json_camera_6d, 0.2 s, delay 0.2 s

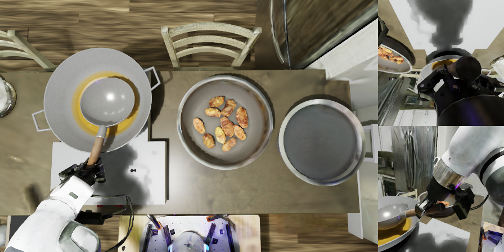R -311 118 738, 3 -41 91, -100 -1 3, 31. Camera 1011, -1 -10 -99
{"arm": {"position": [-0.311, 0.118, 0.738], "rotation": [0.001, 0.911, 0.413, -1.000, -0.011, 0.027], "gripper": 0.031}}

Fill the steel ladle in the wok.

{"arm": {"position": [-0.260, 0.092, 0.654], "rotation": [-0.177, 0.819, 0.546, -0.972, -0.231, 0.031], "gripper": 0.000}}
